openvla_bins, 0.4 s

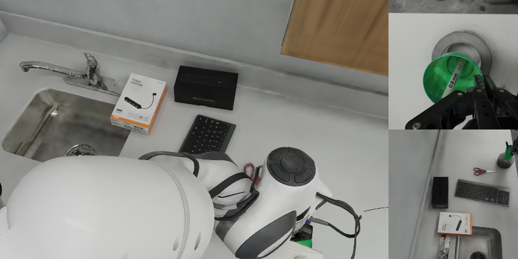R 189 243 755, 15 56 81, -95 -13 27, 4. Camera 911, 0 -54 -84

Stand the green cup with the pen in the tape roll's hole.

132 132 136 128 128 128 0
